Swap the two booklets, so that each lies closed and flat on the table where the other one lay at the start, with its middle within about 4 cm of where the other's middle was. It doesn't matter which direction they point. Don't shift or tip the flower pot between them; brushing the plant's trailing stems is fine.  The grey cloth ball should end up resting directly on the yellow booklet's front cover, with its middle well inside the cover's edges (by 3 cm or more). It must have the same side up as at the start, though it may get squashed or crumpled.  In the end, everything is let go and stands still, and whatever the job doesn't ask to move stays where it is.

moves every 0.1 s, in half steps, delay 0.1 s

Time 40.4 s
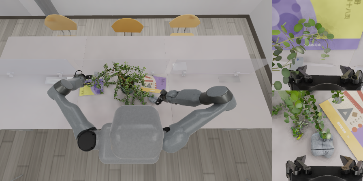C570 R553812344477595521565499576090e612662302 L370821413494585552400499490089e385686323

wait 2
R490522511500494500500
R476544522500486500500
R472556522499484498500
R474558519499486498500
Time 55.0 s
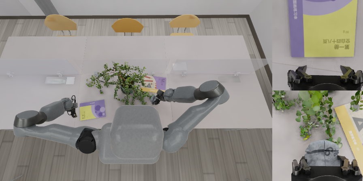C570 R546816344474595515546499589070e606663310 L352828316492600497517498401090e353679272

L497498507
L499498503
hold
hold
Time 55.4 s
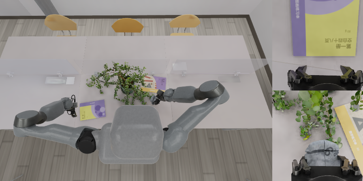C570 R546816344474595515546499589070e606663310 L352827317492600498517499401090e353679272

hold
hold
L506516501
L512532504
L509532504
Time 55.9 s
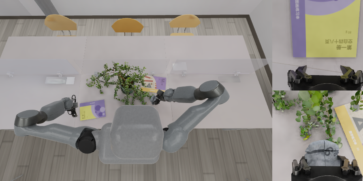C570 R546816344474595515546499589070e606663310 L353829318492600498517499401090e354680274

L504524502
L503516501
L504514502
L513508506
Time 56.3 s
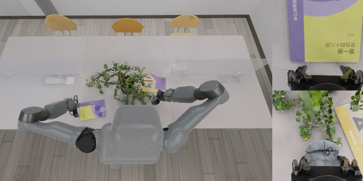C570 R546816344474595515546499589070e606663310 L354834318492600497517499401090e355682279

L522502505
L536500508501504494500
L544502510502506492500
L551500513502504492500
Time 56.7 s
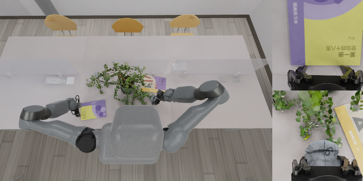C570 R546816344474595515546499589070e606663310 L359835319493600498516499401090e355683281

L558500514502504492500
L558500514502504492500
L557500509499504491500
L555500508500504493500
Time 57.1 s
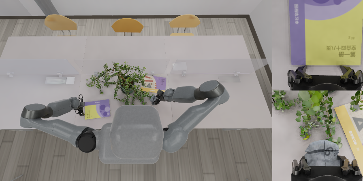C570 R546816344474595515546499589070e606663310 L369835322498600499513499401090e356683283

L554502511502504492500
L555502508502504492500
L555500508500504493500
L557500505499502491500
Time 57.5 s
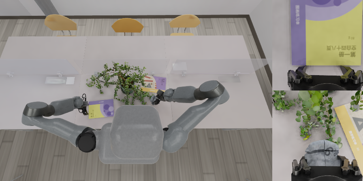C570 R546816344474595515546499589070e606663310 L379835324503600500511499401090e358683287

L552500508502502492500
L552500508502502492500
L554500507499502491500
L554500507500504493500
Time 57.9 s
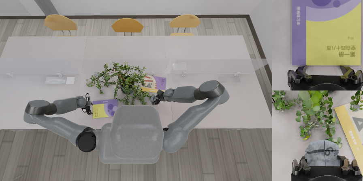C570 R546816344474595515546499589070e606663310 L390835325509600500510499401090e359684290

L554500507500504493500
L554500504500502493500
L553500505502500492500e504512510
L553500502500500493500
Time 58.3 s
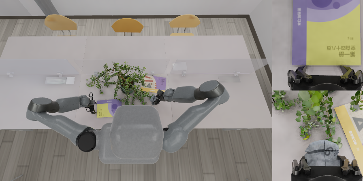C570 R546816344474595515546499589070e606663310 L400835326514599500508499400090e361685293

L553500502500500493500
R476500491 L554500504500500493500
R453500482 L552502501500498493500
R428502467 L553500502501498494500
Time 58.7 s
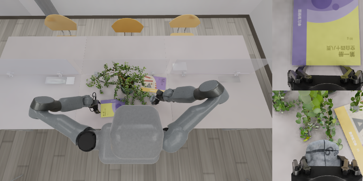C570 R543815344474595516547498588069e605664311 L410835327518598501509499400090e362687296

R418502464 L554500500501498494500
R410502462 L557500497500498493500
R411504466 L553500498499498494500
R408508470498494501500 L553500498500498496500
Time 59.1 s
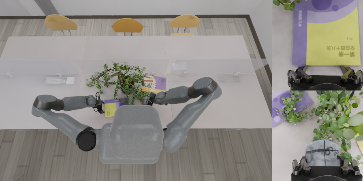C570 R528815338474595516548498588069e599667318 L420835327522598502511499401090e364689299

R409512474498490501500 L554500500501496497500
R408516482498482501500 L554500497501496497500
R408516489500478500500 L554500497501496497500
R410518499500478500500 L554500497501494497500
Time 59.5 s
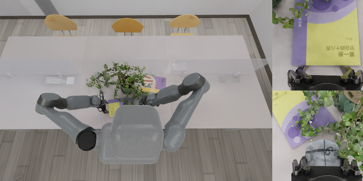C570 R510817334472595514540499591069e588672327 L430835328523597503515500401090e366691303

R409520502500478500500 L554500497501494497500
R500500500500500500500 L500500500500500500500
R500500500500500500500 L500500500500500500500
R497504502 L486504511501490506500
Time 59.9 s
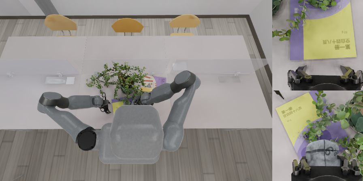C570 R500819334471595511533499594069e579675333 L433834328523597503516500401090e367692305

R483502503 L515500502
hold
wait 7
R470510505500492500500e477516512
R405524507500476500500e436548530
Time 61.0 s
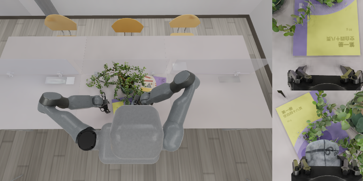C570 R498820335471595511531499595069e576676334 L433835328522597504518500402090e367693305

R382524503500472500500e424558533
R424512495501486502500e452534518
R475504494
R499502498
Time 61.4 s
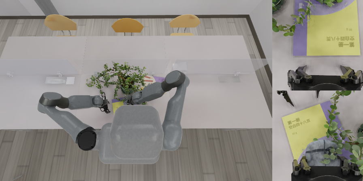C570 R483823335471595507519498598069e567683338 L433835328522597504518500402090e367693305

hold
hold
R502518499 L504492502
R502538499 L508484502
R502540499 L512480504
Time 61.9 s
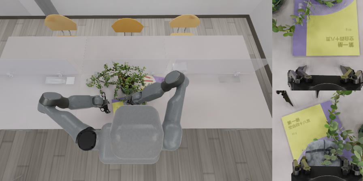C570 R482825335470595507519498598069e566684338 L433834328522598504518500402090e368692305

R502532499 L513482506e508478514
R500522500 L508490505e513478518
R502518499 L502496503
R500510500
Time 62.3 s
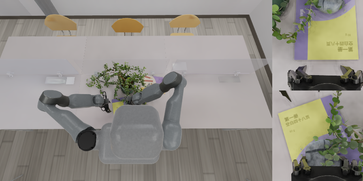C570 R483831335470595507519498598069e565689339 L436831329522598504518500402090e369690307

R501504502
R501502502500500500521
R501502502500500500521
R500502500500500500515
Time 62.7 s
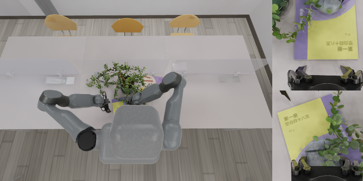C570 R482832335470595507519498598080e564689339 L435831329522598504518500402090e369690307

R500500500
hold
hold
hold
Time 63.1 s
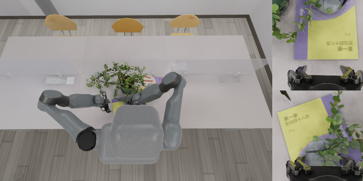C570 R482832335470595507519498598089e564689339 L435831329522597504518500402090e369689307

hold
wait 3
R509474499
R515450498
R533432501
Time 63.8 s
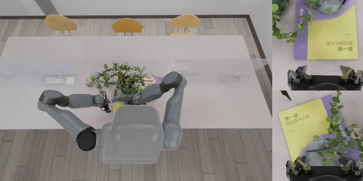C570 R484829335471595507518498598089e566687338 L435831329522597504518500402090e369689307

R545426505
R581442520500500500500
R606460531501498497500e565424460
R623474543e562430456
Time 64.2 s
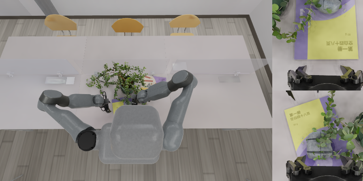C570 R495817336470595506517499599089e577674333 L435831329522597504518500402090e369689307

R624478548
R613488571501502497500
R597494595
R563500621
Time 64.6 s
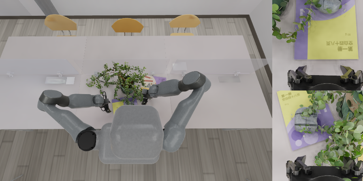C570 R519814349472596505515499599089e586665326 L435831329522597504518500402090e369689307

R541508630
R517516633
R504520632
R499520630
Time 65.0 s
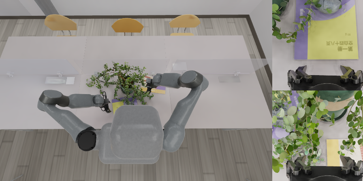C570 R525815372472596506516499599089e583668329 L435831329522597504518500402090e369689307

R498520629
R497524608
R497528589
R496540554
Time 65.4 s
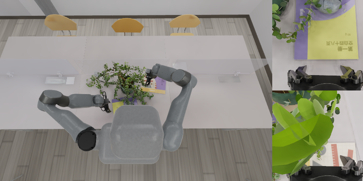C570 R525819395472596506516499599089e574677335 L435831329522597504518500402090e369689307

R498548534
R496534509
R497514499
R497502499
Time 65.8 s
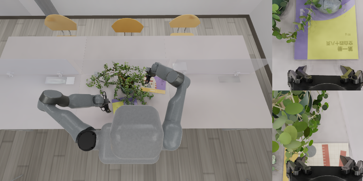C570 R525826401472596506516498599089e568686338 L435831329522597504518500402090e369689307

R497500499
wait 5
R472502501
R444504504
R430518506
R436530507
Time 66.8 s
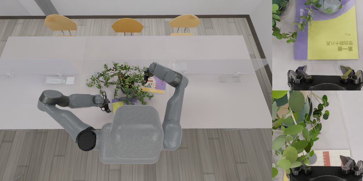C570 R518826402472596506517498599089e565688338 L435831329522597504518500402090e369689307

R463538502
R482536502e493544500
R497528502e503538498
R497520499
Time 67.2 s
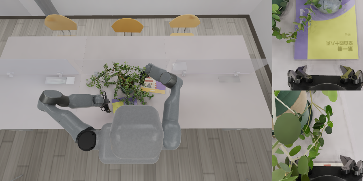C570 R511834403472596506516498599089e560695339 L435831329522597504518500402090e369689307

R503514501
R501510502
R500508500
R501506497
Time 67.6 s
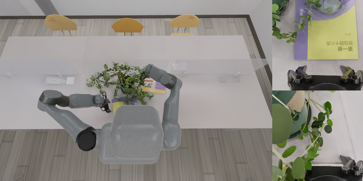C570 R511835403472596507517498599090e560697339 L435831329522597504518500402090e369689307

R500506496
R500506496
R500506496
R500506496
R500506496
R500506496
R500506496
R500506496
R500506496
R500506496
R500506496
R500502496
R500498496
R513498494
R524498492
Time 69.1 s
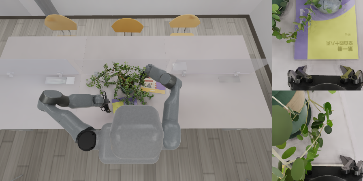C570 R511835403472596506517498599090e561697339 L435831329522597504518500402090e369689307

R536500494
R540500492500498500500e537500491
R553498486e546496488
R561500481
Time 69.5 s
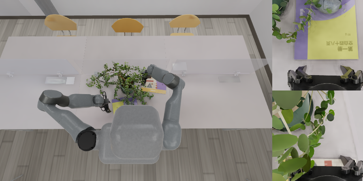C570 R517835401472596506515498599090e566696338 L435831329522597504518500402090e369689307

R574500480
R582500480499498498500
R583500479
R583500479
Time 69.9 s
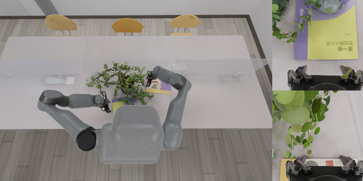C570 R530835397471596505514499599090e575694335 L435831329522597504518500402090e369689307

R582500477
R583500479
R583500479
R583500479
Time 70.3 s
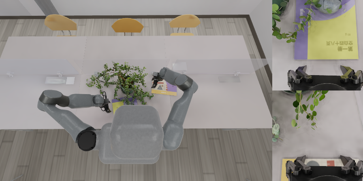C570 R545835393471596505514499599090e583692332 L435831329522597504518500402090e369689307

R585500478
R582500477
R582500477
R582500477
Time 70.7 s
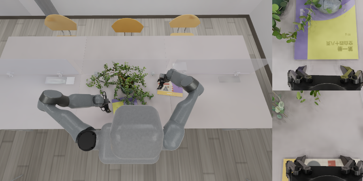C570 R560835389471596505514499599090e591690328 L435831329522597504518500402090e369689307

R583500479
R586500479501500497500
R587500481
R586500479
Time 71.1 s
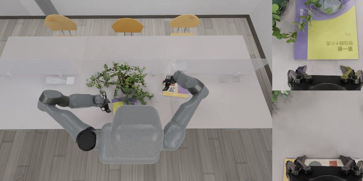C570 R574835385471596505513499599090e597690324 L435831329522597504518500402090e369689307

R583500482
R578502482
R563502484
R554502485
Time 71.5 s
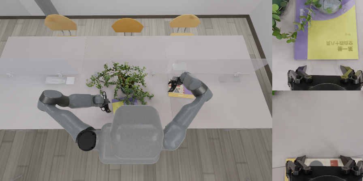C570 R588835382471596505513498599090e602690320 L435831329522597504518500402090e369689307

R524492492
R499484498
R487466501498500485500
R493452500496500472500
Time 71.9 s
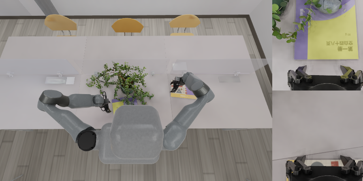C570 R593833380475597505514499599090e603688319 L435831329522597504518500402090e369689307

R483432506497496464500
R485424507495496458500
R482434509497494464500
R484448508498494471500
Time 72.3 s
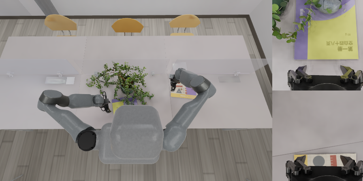C570 R592821380502600501515499599090e597674322 L435831329522597504518500402090e369689307

R492472503498498485500
R492490503
hold
hold
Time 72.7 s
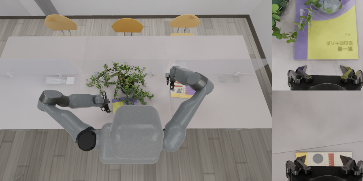C570 R591816381511599500513498599090e592669324 L435831329522597504518500402090e369690307

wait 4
L506502501500500493500e491506489
L512508504501500483500e480518472
L505510504500500486500e479522470
L498508501500498493500e489512483
hold
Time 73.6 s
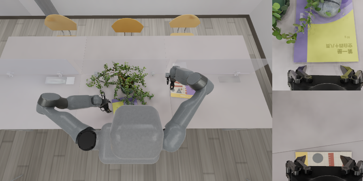C570 R591816381511599500513498599090e592669324 L437832329530595505518499402090e366692303

hold
L497502499
L497502499
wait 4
L499506498
L500512500
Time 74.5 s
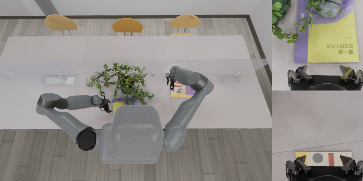C570 R591816381511599500513498599090e592669324 L437832330531595505518499402090e366693303

L500510500
L501506502
L502506503e513494518
L504508502e514494519
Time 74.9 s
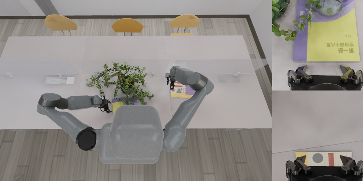C570 R591816381511599500513498599090e592669324 L437834329531595505519499402090e366693303

L499504503
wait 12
L498498501
L498494501
L509494504
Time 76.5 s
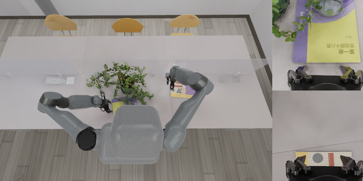C570 R591816381511599500513498599090e592669324 L437835329532595505519499402090e368693306

L524496504
L538496512500506500500
L542498511498508501500e536498543
L548498517501508502500e541498547
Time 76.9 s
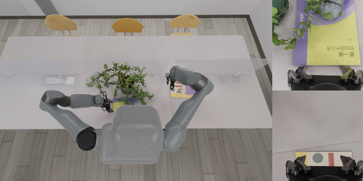C570 R591816381511599500513498599090e592669324 L442834330531595504517498401090e371693309

L548498520501508502500
L550498516
L551498511
L553498505501500502500e543502539
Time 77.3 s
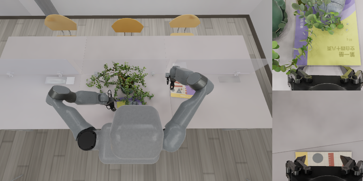C570 R591816381511599500513498599090e592669324 L452834333530595503514498401090e378693317

L554498504501498502500e550498542
R499500484500488500500 L553498502501498502500
R497500469500476500500 L551498499501496502500
R494500440498462501500 L557498497500494500500
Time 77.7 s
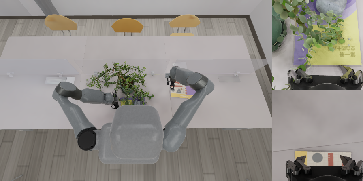C570 R591816380511599501507498600090e592667323 L462834334529596504517499401090e387694324

R493500424497452502500 L559498496498494501500e557496538
R492500411495448503500 L558498499498494501500e567488543
R493500410498444504500 L552496508501494502500
R492500408498444504500 L549498507501494502500
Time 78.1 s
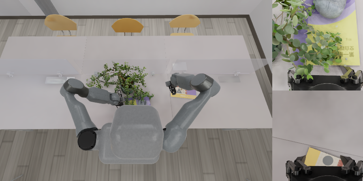C570 R589816366509599504470499595090e595661319 L473834334528596505522498403090e397695330

R491502406497446502500 L556498503501494502500e561496530
R487500411497444502500 L560498505502494499500e572488533
R486500412496444505500 L557498512502496499500
R485500422496444505500e526488470 L552500515502494499500
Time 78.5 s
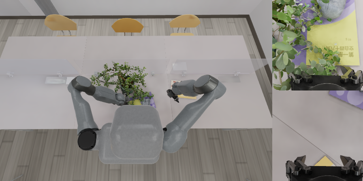C570 R588816349505600507433499574090e597654314 L484834334527596506528498404090e408696335

R482502429497444502500e529494470 L559498515e555500517
R470504434498446504500 L563498515502498496500e560496517
R462504434496446505500 L561496523504498495500
R450504442497444502500 L561498526503500493500
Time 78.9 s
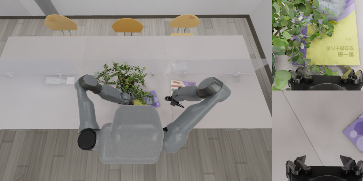C570 R583817336501600507408498540090e599652311 L495834337528596508531499405090e417697338

R436506450496442500500e491506512 L568498526504504491500
R423508463494442501500e487514520 L571498527504504488500
R412510479495444503500 L572498528506504487500
R425516485497450502500 L572498528505506485500
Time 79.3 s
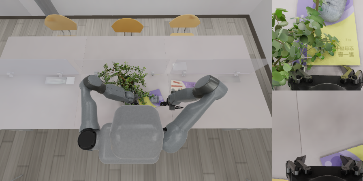C570 R571818329499600504400499499090e596653314 L508834342535593510529499404090e423700339

R438522487496458500500 L571496527504508483500
R464538487497478499500e488542531 L558498525504506488500
R481552493500492500500e505558523 L548498520504504491500
R493536493 L521490508503502493500e491512496
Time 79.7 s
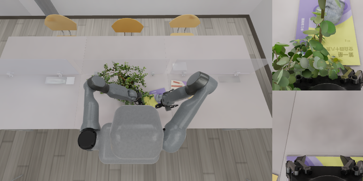C570 R561823328498600503403499475090e589657321 L521834347544589510525499403090e428703339

R496514493 L494484499e475500497
R497502499 L486476492
L490466495
Re516506492 L493460500
